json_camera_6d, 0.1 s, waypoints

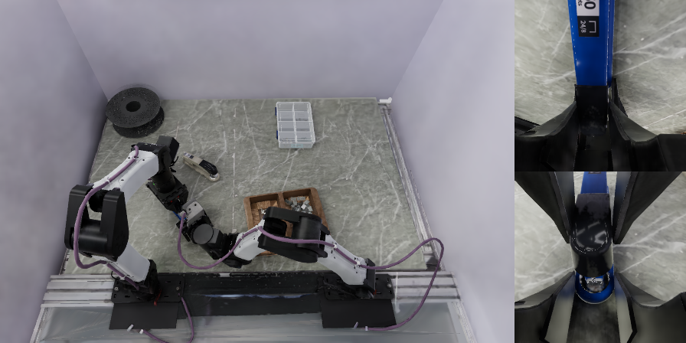R -227 151 1006, -67 -50 55, 73 -59 35, 38. L -247 108 977, -3 52 86, 74 -57 37, 28. Camera 962, 2 -52 -86
{"right": {"position": [-0.227, 0.151, 1.006], "rotation": [-0.151, -0.634, -0.759, 0.726, -0.592, 0.351], "gripper": 0.038}, "left": {"position": [-0.247, 0.108, 0.977], "rotation": [-0.677, -0.641, 0.362, 0.736, -0.567, 0.370], "gripper": 0.028}}

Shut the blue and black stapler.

{"right": {"position": [-0.226, 0.150, 1.006], "rotation": [-0.153, -0.635, -0.757, 0.727, -0.591, 0.349], "gripper": 0.000}, "left": {"position": [-0.245, 0.117, 0.986], "rotation": [-0.674, -0.651, 0.350, 0.738, -0.565, 0.370], "gripper": 0.017}}
